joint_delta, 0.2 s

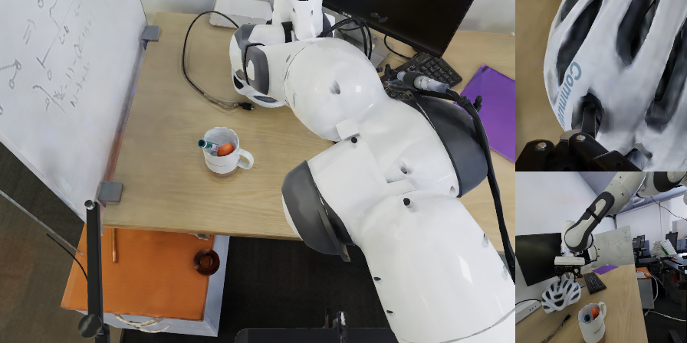R joints 27 67 -22 -65 25 148 57, 826 171 169, 35 1 -94, 77 57 30, 74. Camera 101 256 965, 46 -1 -89, -2 -100 1

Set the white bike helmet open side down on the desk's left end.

R508504512514496497476461
